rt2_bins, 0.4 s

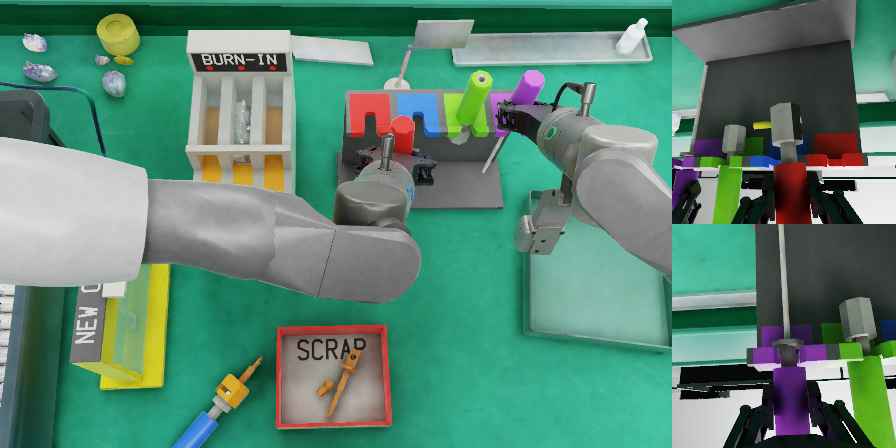R 556 -231 229, 73 -1 -69, 2 100 0, 26. L 492 -75 227, 66 -24 -71, 25 96 -10, 26. Camera 155 24 838, 38 -3 -93, -2 -100 2

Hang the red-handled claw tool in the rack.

0 128 128 128 128 128 128 255 134 150 127 145 128 157 255
